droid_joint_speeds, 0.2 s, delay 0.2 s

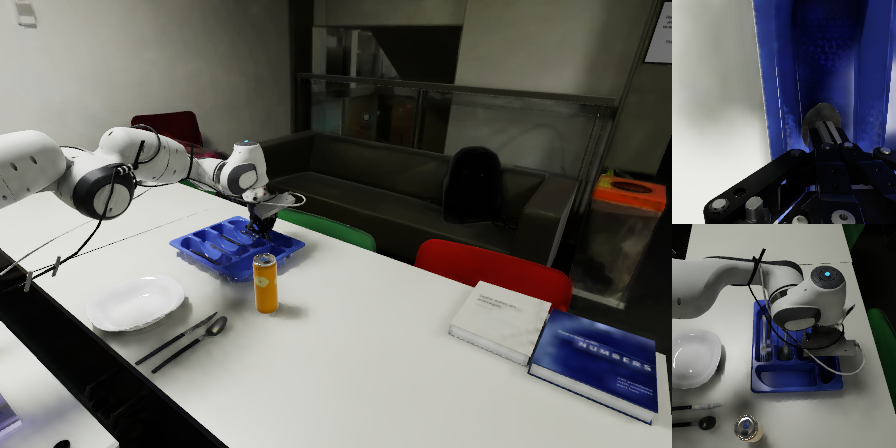R joints -2 76 9 -39 -12 123 -78, 832 16 20, 13 -3 -99, -98 11 -14, 0. Camera 9 -831 626, 75 51 -42, 57 -82 3

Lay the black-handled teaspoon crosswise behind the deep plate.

[-0.03, 0.11, 0.01, 0.23, 0.01, -0.18, -0.20, 1.00]
